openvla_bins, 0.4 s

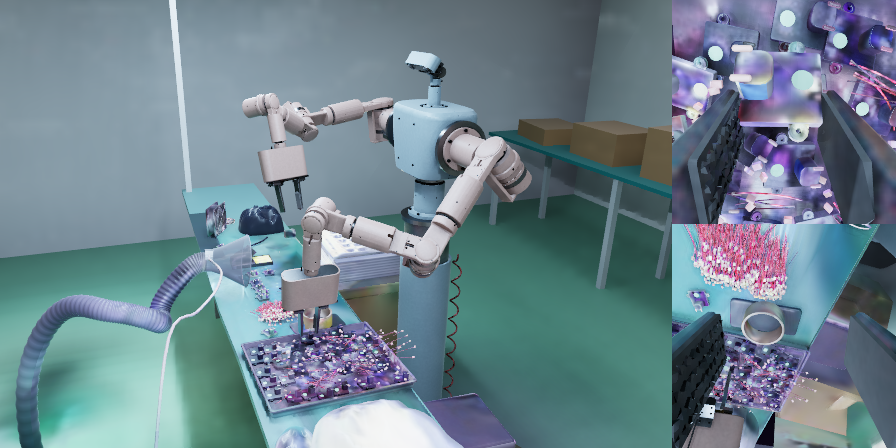R -139 -54 1840, 17 98 9, 81 -19 55, 55. L -74 281 1586, -6 87 49, 94 -12 33, 34. Camera 891, 0 -94 -34

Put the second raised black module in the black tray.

125 131 131 128 123 128 173 128 128 128 128 128 127 0
